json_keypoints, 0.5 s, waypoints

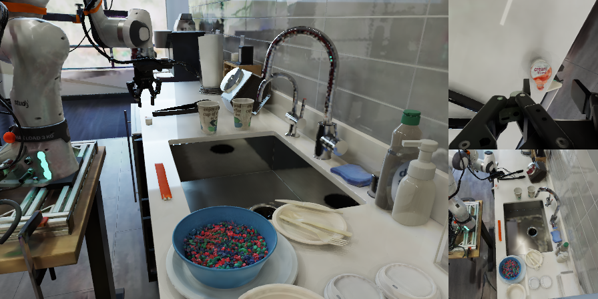R 259 426 87, 0 0 -100, -91 -41 0, 52. Camera 277 -892 403, 21 91 -37, 97 -22 0
{"arm": {"points": [258.7, 426.2, 206.8, 291.4, 440.6, 86.7, 225.7, 411.1, 86.9]}}

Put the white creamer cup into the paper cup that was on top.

{"arm": {"points": [262.5, 426.4, 150.2, 295.5, 441.6, 30.3, 229.9, 412.2, 30.1]}}
